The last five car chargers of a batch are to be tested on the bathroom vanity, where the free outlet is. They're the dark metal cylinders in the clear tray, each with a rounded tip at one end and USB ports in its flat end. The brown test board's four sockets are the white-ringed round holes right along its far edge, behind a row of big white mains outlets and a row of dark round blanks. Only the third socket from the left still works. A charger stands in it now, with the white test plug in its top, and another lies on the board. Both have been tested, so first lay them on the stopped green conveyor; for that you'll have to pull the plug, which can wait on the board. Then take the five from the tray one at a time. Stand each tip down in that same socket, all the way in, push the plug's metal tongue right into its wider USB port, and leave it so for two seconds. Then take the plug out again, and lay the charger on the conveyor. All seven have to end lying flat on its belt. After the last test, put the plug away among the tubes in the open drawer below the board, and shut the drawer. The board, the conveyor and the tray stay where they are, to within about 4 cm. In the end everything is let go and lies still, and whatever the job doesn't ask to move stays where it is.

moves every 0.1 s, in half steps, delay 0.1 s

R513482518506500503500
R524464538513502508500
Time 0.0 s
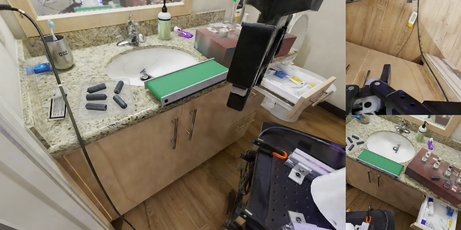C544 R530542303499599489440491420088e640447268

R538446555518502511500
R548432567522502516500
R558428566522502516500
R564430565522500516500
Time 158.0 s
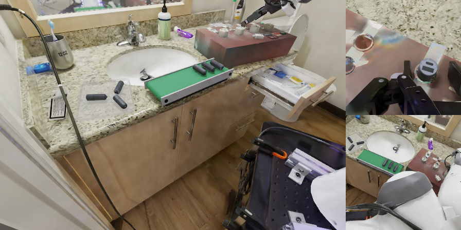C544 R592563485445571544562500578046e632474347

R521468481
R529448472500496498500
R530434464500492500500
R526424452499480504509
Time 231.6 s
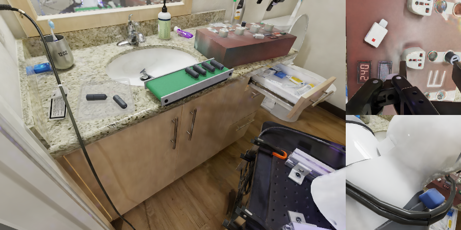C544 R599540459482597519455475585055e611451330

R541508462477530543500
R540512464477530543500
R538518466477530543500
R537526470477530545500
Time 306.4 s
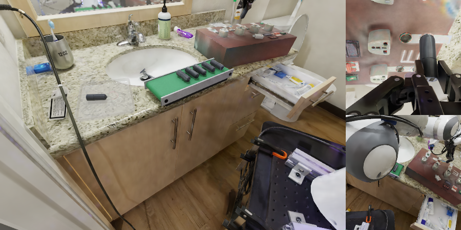C544 R588544475539586533448491585021e578463338

R526522537505490470490
R526524528504492474490
R522522524502492476490
R523522520502494478490
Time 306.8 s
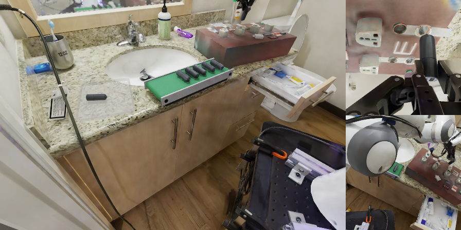C544 R590547480547580538443494582021e575467340

R521522520502494478490
R521522520502494478490
R519522517502494478490
R520518515501494482490
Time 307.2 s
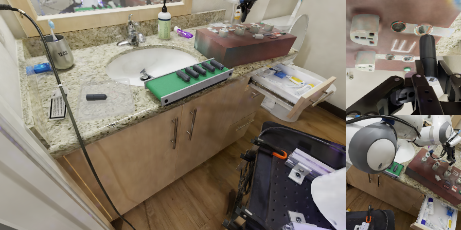C544 R591550482552576540441497581021e573470341

R518516513501496484490
R518510511500496488490
R517508509500498490490
R517506507497498491490
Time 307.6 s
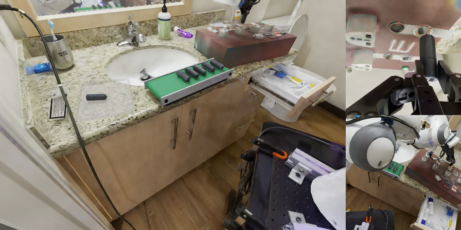C544 R591551483554573542440498580021e571472342

R517506507497498491490
R515506507497498491490
R517506507497498491490
R514506504497498493490
R512504504
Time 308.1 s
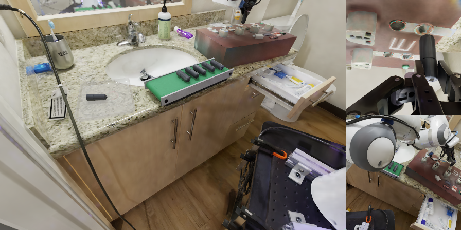C544 R592551483555572542440500580021e571472342

R508502503
R506500503
hold
hold
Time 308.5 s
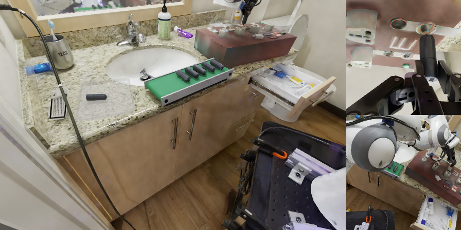C544 R593552484556571542439501580021e571473343

hold
R497502495
R497502495
R497502495
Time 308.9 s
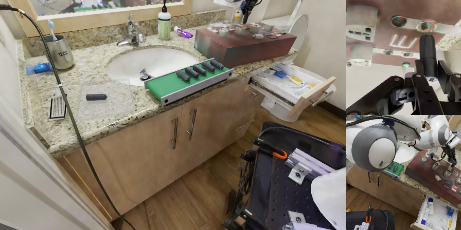C544 R593552484556571542439501579021e571473343

R499500496
R499500496
hold
hold
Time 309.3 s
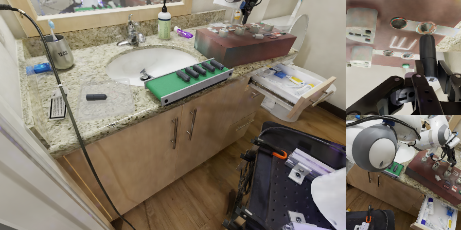C544 R593552484556571542439501579021e571473343

R499500496
R499504496
R499506496
R499510496
R499512496
R501514496
R503516496
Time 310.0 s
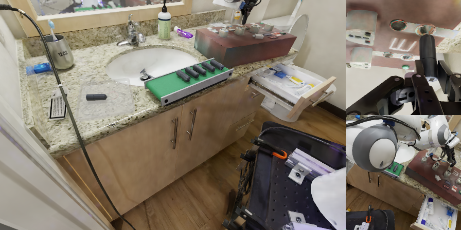C544 R593553484556571542439501579021e571473343

R503518496
R503520496
R502522498
R502526498
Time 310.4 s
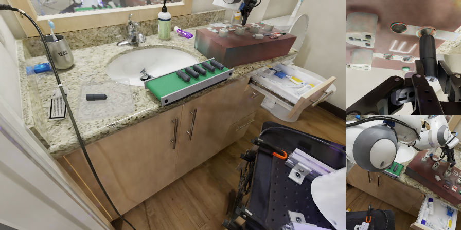C544 R593554484556572542439502579021e571474343

R502530498
R500536500
R500538500
R500536502
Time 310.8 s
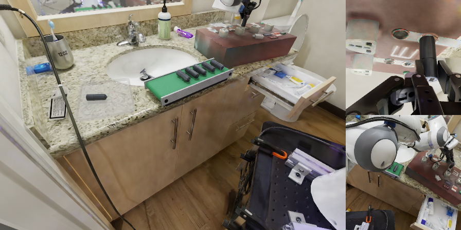C544 R593556483557572541439503579021e571474344

R500534500
R500540500
R500544498
R500548498
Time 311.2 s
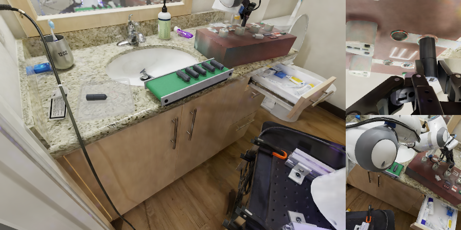C544 R593557484556571541439503579021e571475344

R500546498
R500534498
R500526498
R500518498
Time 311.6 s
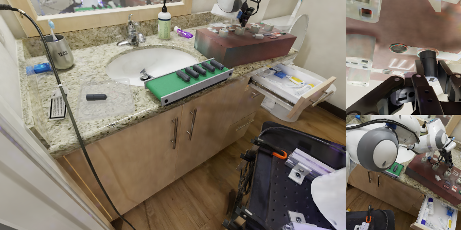C544 R593561483557571541439504579021e570477345

R500516498
R500516498
R500514498
R500510498
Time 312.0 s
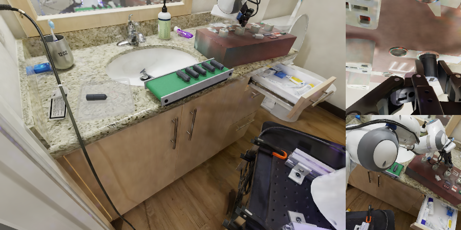C544 R593562483557571541439503579021e570477345

R500504500
hold
hold
hold
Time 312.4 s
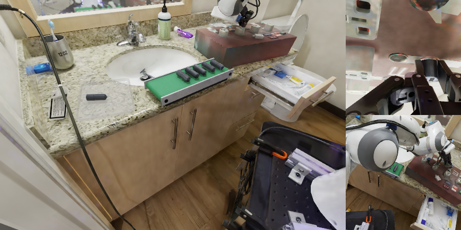C544 R593564483556572542439501579021e570477345

hold
hold
hold
hold
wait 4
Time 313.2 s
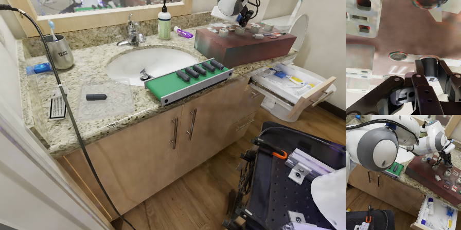C544 R593563483556571542439501579021e570477345

hold
R500500500500500500525
R500500500500500500525
R500500500500500500525
R500502500500500500517
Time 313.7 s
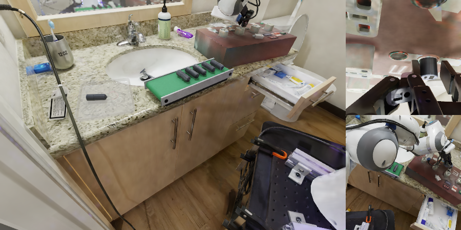C544 R593563483556571542439501579033e569477345

R500502500500500500509
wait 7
R489484492
R478468484
R473450479499502508500
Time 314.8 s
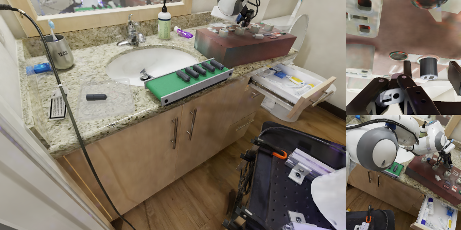C544 R592563483556571542439501579046e569477345

R474438472495506517500
R487428468489512531500
R496422463483516540500
R502422460480516547509
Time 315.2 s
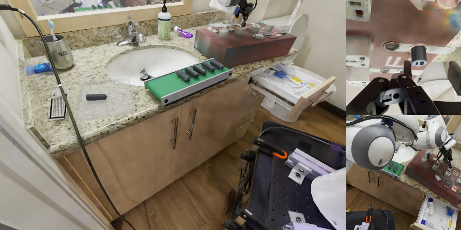C544 R588555481550577540444494582046e572472342

R506420462480514549509
R510424461480512551507
R511428457480512551500
R514438450480512551500
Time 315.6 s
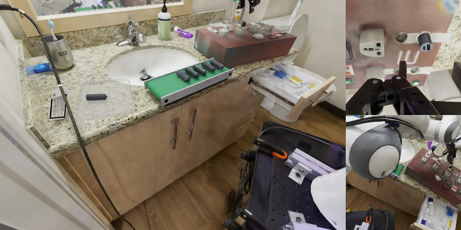C544 R590546478534589531453488587056e579465340

R517442446480512551500
R520452440481512552500
R522458437481510552500
R525470431481510552500
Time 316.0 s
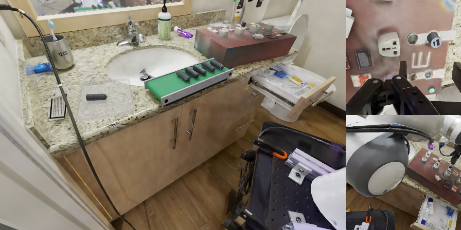C544 R594539472512597522465483592055e588460338

R526478425481510552500
R527486421481510552500
R525492421483510552500
R523500423483510552500
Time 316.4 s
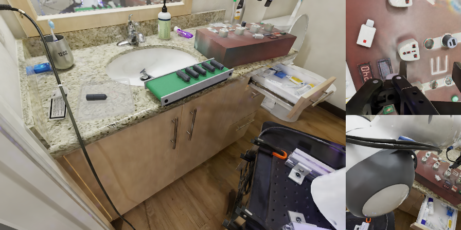C544 R600538464489598515478483596055e596456336

R523504423483510552500
R520512426483510552500
R517516430485510554500
R513522435485512554500
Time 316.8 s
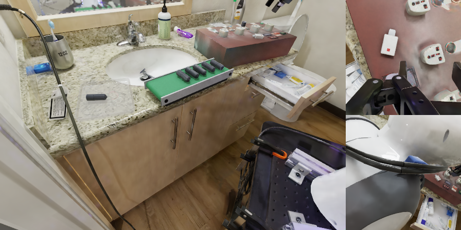C544 R605541456465593510490486599055e603455334

R512526441487512553500
R506528452488510551500
R500528464489508545500
R496526473490506539500
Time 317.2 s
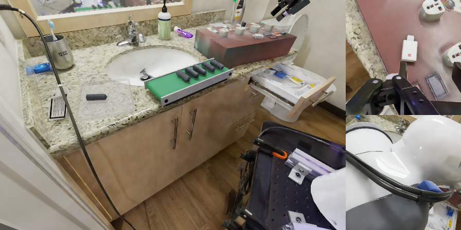C544 R609547448443582508503492600055e609455335

R492516485494500525500
R489510490495500521500
R487504492497498520500
R489504492496500522500
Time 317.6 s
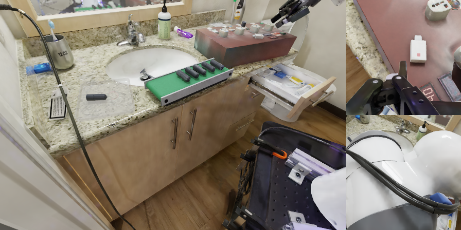C544 R609552446434574508508496600055e612457337

R493504493496500522500
R497506491497500520500
R497506491497500520500
R495502493497498518500
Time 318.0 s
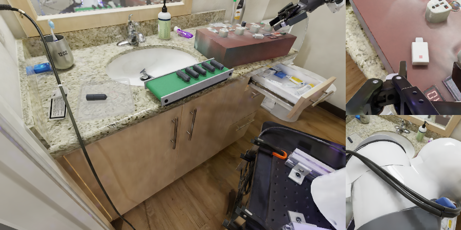C544 R608555446429569509511499599055e613459339

R495496493498496514500
R495490495500496510500
R494486497501494508500
R494484497501494508500
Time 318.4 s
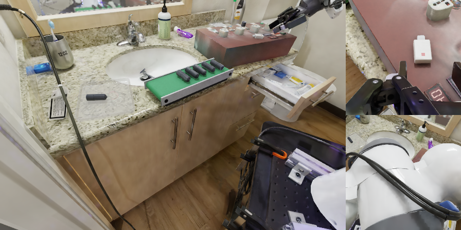C544 R609557445426567509512500599055e614460340

R494484497501494506500
R498486500501496506500
R502490502
R502494502
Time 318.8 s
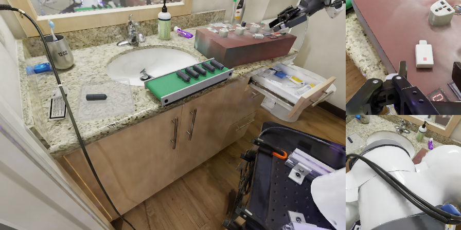C544 R608555445424565508510500599055e615460340

hold
hold
R498506502
R498504500
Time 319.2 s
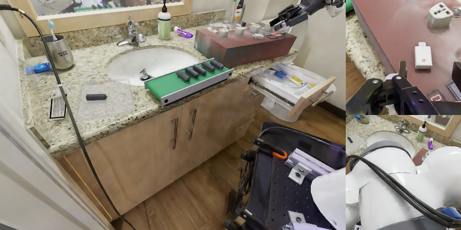C544 R608554445423564507510500600055e616460340

hold
hold
hold
hold
R486512502500500498487
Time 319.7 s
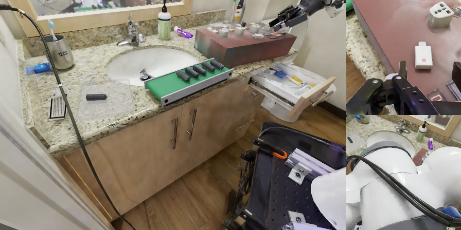C544 R608555445423564507510500600055e616461341

R473524502500498498487
R473526502500498498489
R471532503
R473530506
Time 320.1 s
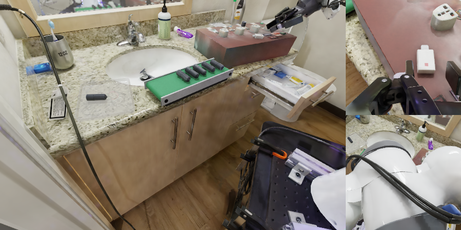C544 R605556445423563505508501600041e615461341

R477528506
R483522507503504496500
R485520506503504496500
R487520504503504496500
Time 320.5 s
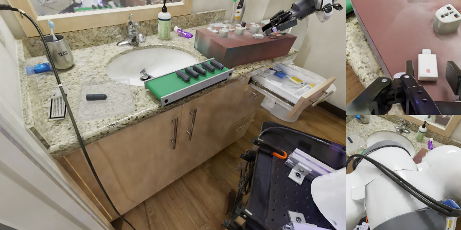C544 R602559445423563504507502600041e614463343

R486522502503504496500
R486522502503504496500
R484522501503504496500
R488518502503504496500
